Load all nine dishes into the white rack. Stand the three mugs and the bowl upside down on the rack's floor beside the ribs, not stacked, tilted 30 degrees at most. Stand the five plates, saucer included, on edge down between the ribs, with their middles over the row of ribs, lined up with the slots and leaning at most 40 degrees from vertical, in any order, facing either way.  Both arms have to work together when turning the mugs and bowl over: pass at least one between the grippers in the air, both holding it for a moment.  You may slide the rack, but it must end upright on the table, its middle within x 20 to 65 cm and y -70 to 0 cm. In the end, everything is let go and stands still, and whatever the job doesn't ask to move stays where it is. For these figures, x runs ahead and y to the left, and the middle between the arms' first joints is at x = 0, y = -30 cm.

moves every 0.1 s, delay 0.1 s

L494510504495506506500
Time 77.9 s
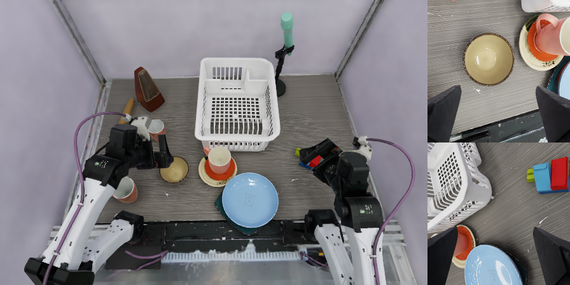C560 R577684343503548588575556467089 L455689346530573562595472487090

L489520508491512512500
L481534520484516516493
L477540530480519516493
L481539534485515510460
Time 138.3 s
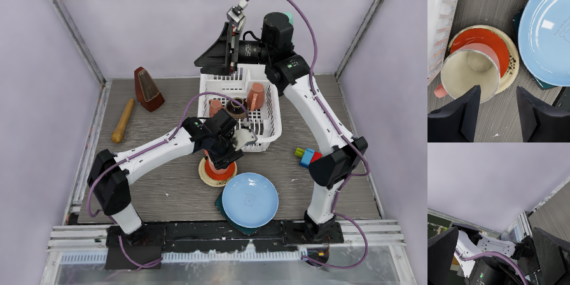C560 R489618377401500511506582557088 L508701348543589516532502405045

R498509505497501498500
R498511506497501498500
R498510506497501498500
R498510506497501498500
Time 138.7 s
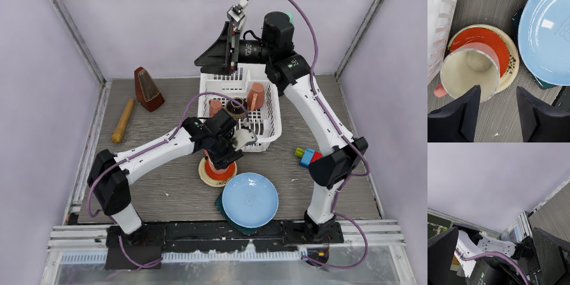C560 R489617377401500511506582557088 L508701348543589516532502405045

R498509505498501498500
R499506504
R500502502
hold
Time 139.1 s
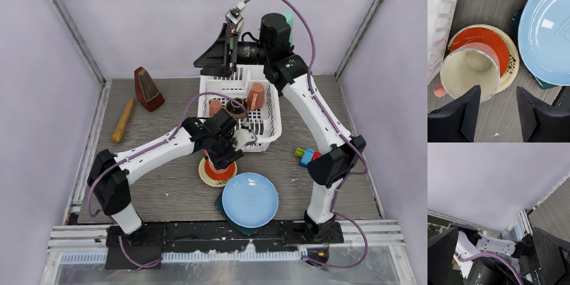C560 R489620378401502511508584554088 L508701348543589516532502405045

hold
hold
hold
hold
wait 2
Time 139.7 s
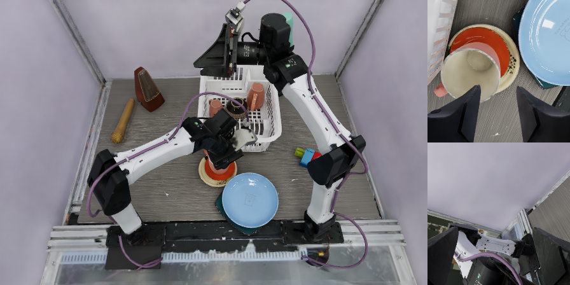C560 R489620378401502511508584554088 L508701348543589517533502405045

hold
hold
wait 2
R515510505499507495500 L505507503502500498500
R530520511499514489500 L509514506503499497500
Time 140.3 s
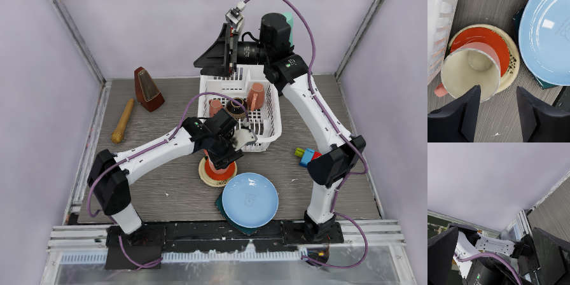C560 R489620378401502512508583555088 L508701348543589517533502405045

R554528512500523483500 L508524505503500497495
R575531511501530479500 L506529503502500498495
R589531506504533475500 L502529500500500500493
R593531502506533473500 L500526499499500501500
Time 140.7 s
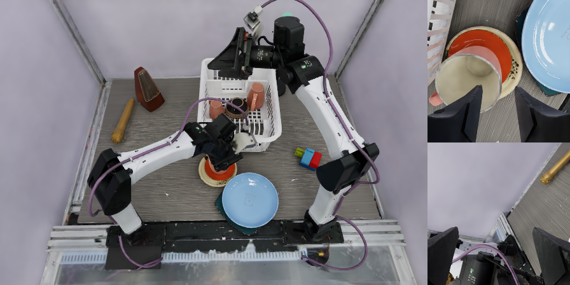C560 R507627383409518537536579550088 L508708348543588518533503406039

R592536500506532471500 L502518500
R591544502503531469500 L502513500
R591548502501530467500 L502508500
R592548501500529466500 L502506500
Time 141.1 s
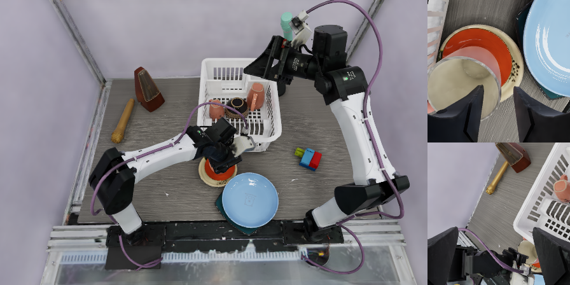C560 R534632384432533566569560540088 L508711348543589517533503406037

R593547497498527464500 L501506499
R594544494497526464500 L501507499
R592541492495525464500 L501506499500500500464
R591541490492524465500 L501505500500500500464
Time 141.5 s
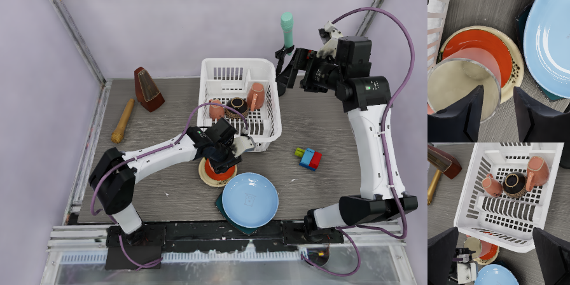C560 R561642384466549580592533518088 L508712348543589517533503405025

R580538489490520469500 L501502500500500500476
R572534489489517473500
R553528490490513480500
R538523491492509486500
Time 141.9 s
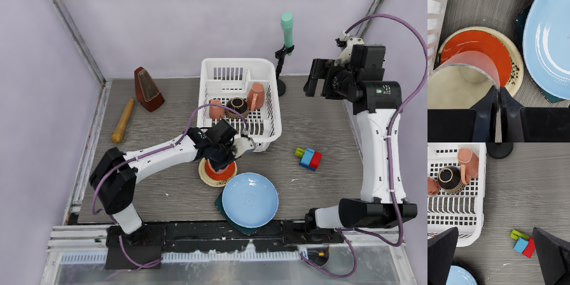C560 R583649383497559580600507499088 L509712348543588517532503405005

R522518493494505492500
R513515495495503496500
R507512495496502498500
R504510496497502500500
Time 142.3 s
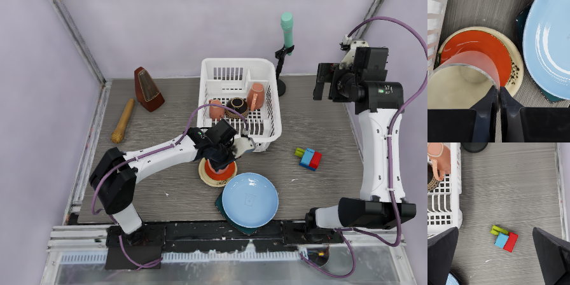C560 R587651382503561579600501496088 L509712348543588517532503405005

R503510496497502500500
R503510496497502501500
R502509496497502501500
R502505497
